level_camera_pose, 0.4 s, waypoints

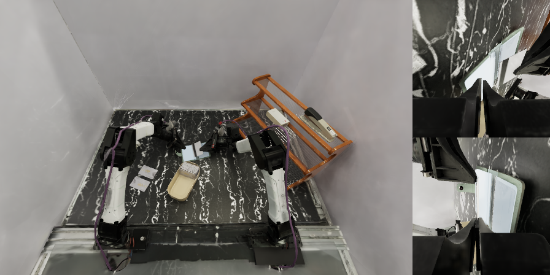R -14 773 531, -92 33 21, 35 93 9, 1. L -119 791 556, 76 63 13, 62 -78 10, 0. Camera 812, 1 79 62, 100 -1 0
R496693383408533521535593509001 L470698389576563513562422510000

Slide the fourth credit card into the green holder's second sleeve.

R497695383408532521535593509000 L470698389576564513563423509000
